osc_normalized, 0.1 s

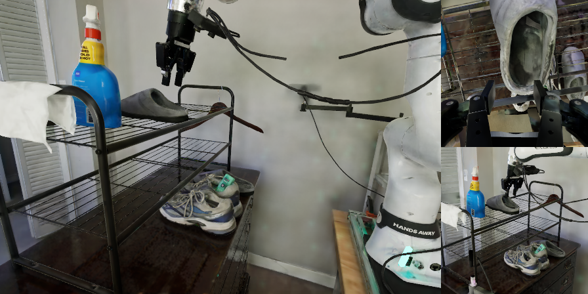R 647 122 427, 22 -1 -98, -11 -99 -2, 50. Camera 276 681 434, 35 -90 -28, -93 -37 5

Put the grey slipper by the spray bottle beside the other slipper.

[0.008, 0.005, 0.000, -0.001, 0.004, -0.001, -0.12]
